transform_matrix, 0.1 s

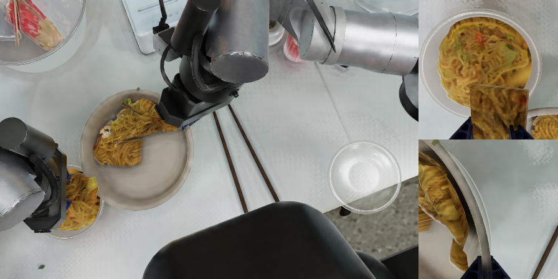R 333 -41 128, -5 36 -93, 16 -92 -36, 7. L 300 166 122, 0 -4 -100, 94 -33 1, 29. Camera 137 -8 1063, 17 -6 -98, -36 -93 0
right matrix: 0.986 0.159 -0.047 0.333 0.165 -0.918 0.361 -0.041 0.014 -0.364 -0.931 0.128; gripper: 0.007
left matrix: 0.335 0.942 0.000 0.300 0.942 -0.334 -0.039 0.166 -0.037 0.013 -0.999 0.122; gripper: 0.029

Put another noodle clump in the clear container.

right gripper: 0.000
left matrix: 0.334 0.942 0.001 0.300 0.942 -0.334 -0.025 0.173 -0.023 0.009 -1.000 0.120; gripper: 0.027
